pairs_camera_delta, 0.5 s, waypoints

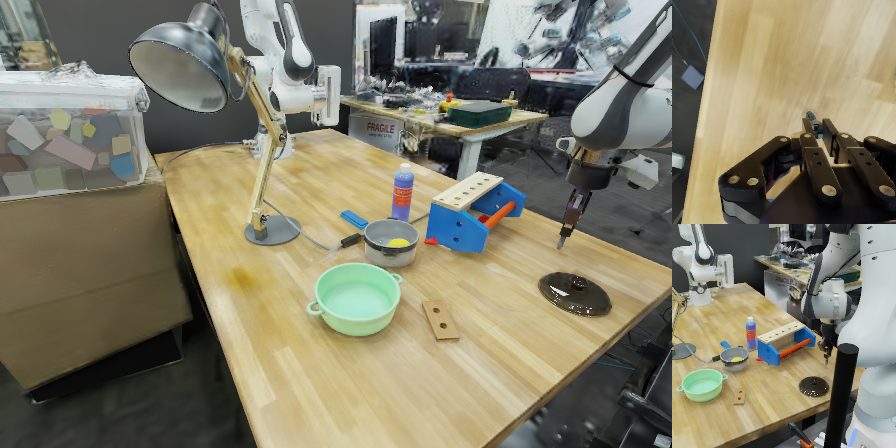R 542 13 760, 1 87 49, -66 37 -65, 17. Camera 449, 0 -87 -50

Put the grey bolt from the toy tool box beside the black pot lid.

position x=+0 y=-1 z=-2 rotation rx=+0.1 ry=+0.1 rz=+0.0 grip=+28
